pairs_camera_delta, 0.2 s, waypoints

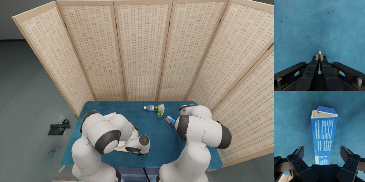R 423 335 1136, -24 38 89, -80 44 -40, 78. L 60 553 1016, 3 67 74, 93 -30 23, 2. Camera 1144, -2 -69 -73

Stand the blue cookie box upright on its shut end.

R: position x=+0 y=+0 z=+0 rotation rx=+0.1 ry=+0.0 rz=+0.1 | L: position x=+1 y=-2 z=-3 rotation rx=-1.4 ry=-0.7 rz=+0.6 grip=-2
